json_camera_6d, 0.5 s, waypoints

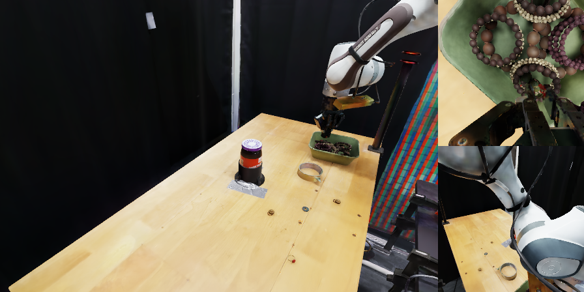R 444 -49 929, 3 87 50, -96 16 -23, 17. Camera 484, -1 -87 -50
{"arm": {"position": [0.444, -0.049, 0.929], "rotation": [0.281, 0.471, -0.836, -0.959, 0.163, -0.230], "gripper": 0.017}}

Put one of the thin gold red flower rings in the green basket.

{"arm": {"position": [0.439, -0.039, 0.941], "rotation": [0.296, 0.470, -0.832, -0.955, 0.155, -0.253], "gripper": 0.000}}
